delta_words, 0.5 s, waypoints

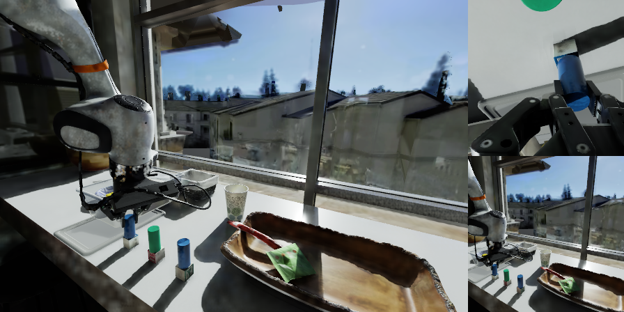R -288 310 520, -24 93 28, -75 0 -66, 30. Camera 389, 1 22 98, 100 -2 0

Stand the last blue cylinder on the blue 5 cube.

R right 1 up 1 tipaway 0 close 30
